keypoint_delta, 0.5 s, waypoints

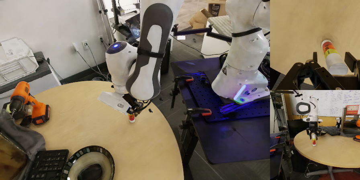R -72 569 432, 2 100 2, -81 0 58, 60. Camera 641, -7 70 71, 100 9 0

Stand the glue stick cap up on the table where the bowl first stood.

R500498503452501525538501463
